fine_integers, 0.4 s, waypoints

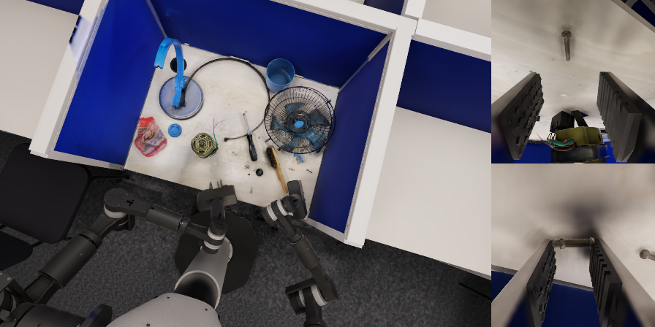R 475 -297 16, 15 -30 -94, 89 45 0, 23. L 421 59 50, 44 25 -86, -49 87 1, 37. Camera 435 -57 1228, 9 2 -100, 28 -96 0
47474,-29677,1570,14867,24120,-2594,2346,42094,5919,4982,-6620,25371,1872,3696

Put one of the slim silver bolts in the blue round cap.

47534,-29673,1618,14908,24001,-2645,0,42648,5457,2582,-6703,25419,1867,2256
